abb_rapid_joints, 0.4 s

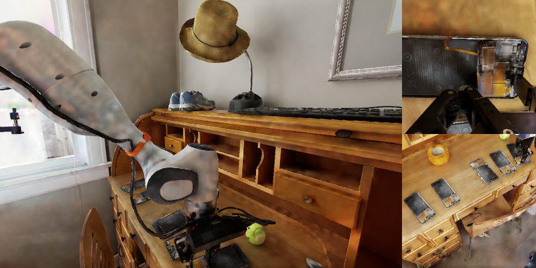R joints -46 46 10 -95 -11 140 -92, 536 -399 190, -1 0 -100, -88 47 1, 46. Camera 232 -642 638, 78 60 -19, 61 -79 0
MoveAbsJ [-45.7,46.4,10.3,-95.4,-10.9,139.6,-92.2], vmax, fine, tool0;
g_MoveTo 45.8;

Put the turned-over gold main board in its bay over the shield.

MoveAbsJ [-45.0,44.9,9.2,-97.4,-9.8,140.7,-91.3], vmax, fine, tool0;
g_MoveTo 5.7;
